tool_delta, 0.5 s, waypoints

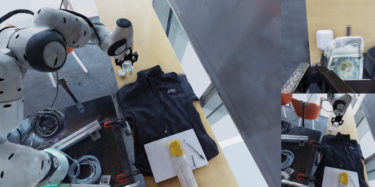R -88 919 631, -4 100 2, 96 3 28, 66. Camera 1020, 0 90 43, 100 0 0

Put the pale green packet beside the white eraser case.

R611472555496498501461
